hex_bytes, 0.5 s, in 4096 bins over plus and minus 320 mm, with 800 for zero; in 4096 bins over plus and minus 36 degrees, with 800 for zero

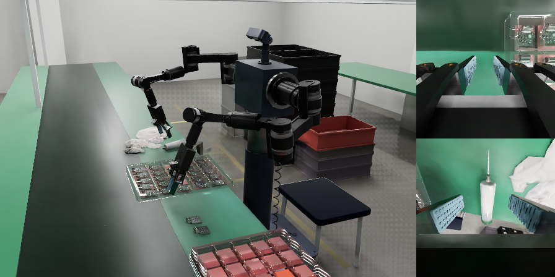R -249 755 2124, 26 94 22, -64 0 77, 78. L -162 787 1507, -38 91 -14, -34 0 94, 33. Camera 859, 0 34 94, 100 0 0

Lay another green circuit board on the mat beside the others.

8008008008008008000D5776B6E7DC8008008009B6
